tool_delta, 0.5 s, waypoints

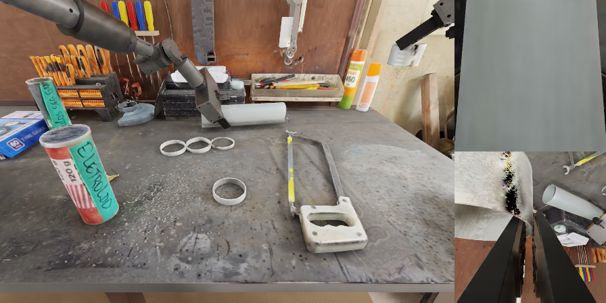R 427 49 580, -43 70 56, -79 1 -62, 4. L -9 296 717, 42 77 47, 14 46 -88, 75. Base. Head 0 32. Camera 342, 0 53 85, 100 0 0

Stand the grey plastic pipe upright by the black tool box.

R500500500500500500496 L526476455502499510486 B500500500 E500500
